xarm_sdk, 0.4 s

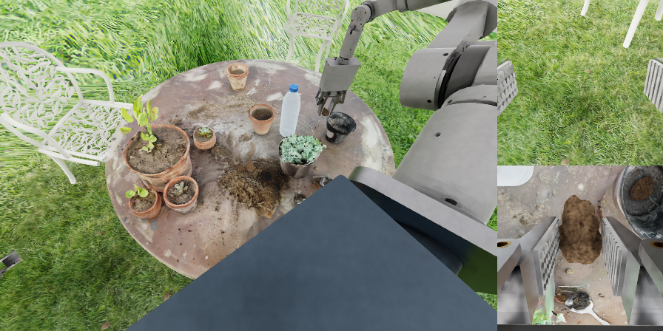R 417 -668 178, 1 0 -100, -50 -87 0, 29. L 601 450 41, 73 2 -68, 2 -100 -1, 81. Base. Head -36 54. Camera 47 -36 777, 46 -35 -82, -59 -81 1
right.set_servo_cartesian([416.8, -668.4, 177.5, -179.9, -0.3, -30.0])
right.set_gripper_position(301)
left.set_servo_cartesian([601.4, 450.2, 41.4, -179.2, -47.2, 0.5])
left.set_gripper_position(849)
base.move(0.0, 0.0, 0.0)
head.move(-35.5, 54.4)

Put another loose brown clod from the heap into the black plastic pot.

right.set_servo_cartesian([411.7, -692.2, 171.8, -180.1, -0.3, -30.0])
right.set_gripper_position(276)
left.set_servo_cartesian([601.5, 450.1, 41.3, -179.2, -47.1, 0.5])
base.move(-0.1, 0.0, 0.0)
head.move(-35.5, 54.3)
